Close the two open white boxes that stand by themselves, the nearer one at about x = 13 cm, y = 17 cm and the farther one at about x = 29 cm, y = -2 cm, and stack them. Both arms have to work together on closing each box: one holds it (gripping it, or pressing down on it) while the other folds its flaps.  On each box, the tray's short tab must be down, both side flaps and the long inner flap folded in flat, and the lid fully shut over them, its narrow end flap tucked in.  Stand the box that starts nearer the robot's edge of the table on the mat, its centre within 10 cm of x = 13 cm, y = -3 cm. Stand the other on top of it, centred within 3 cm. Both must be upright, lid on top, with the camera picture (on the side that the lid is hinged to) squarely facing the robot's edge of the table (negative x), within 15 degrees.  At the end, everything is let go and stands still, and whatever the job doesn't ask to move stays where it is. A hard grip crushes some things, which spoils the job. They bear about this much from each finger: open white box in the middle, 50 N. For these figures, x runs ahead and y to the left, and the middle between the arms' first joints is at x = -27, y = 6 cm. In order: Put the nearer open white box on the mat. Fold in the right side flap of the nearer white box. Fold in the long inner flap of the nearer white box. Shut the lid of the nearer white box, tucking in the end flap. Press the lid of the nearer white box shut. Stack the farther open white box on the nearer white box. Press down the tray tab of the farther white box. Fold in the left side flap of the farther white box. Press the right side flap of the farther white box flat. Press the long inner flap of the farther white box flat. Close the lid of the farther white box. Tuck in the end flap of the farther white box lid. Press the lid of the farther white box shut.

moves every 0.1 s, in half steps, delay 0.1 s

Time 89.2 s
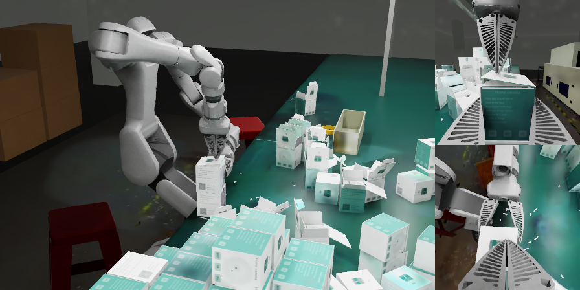C520 R499663659504595530599500487000e425562593 L494678661476507403403499524099e478637812

R502508499
R500508500
R500506500
R500506500
R500506500
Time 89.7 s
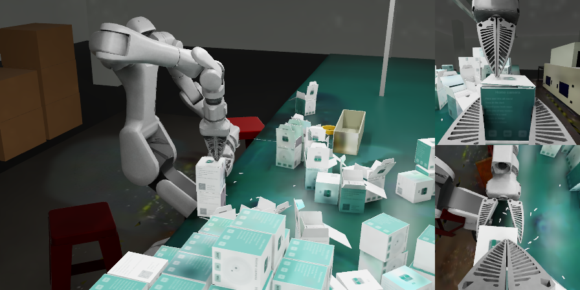C520 R499665659504595530599500487000e426563593 L494678661476507403403499524099e478637812

R500504500
R500504500
R500506500
R500506500
R500500500
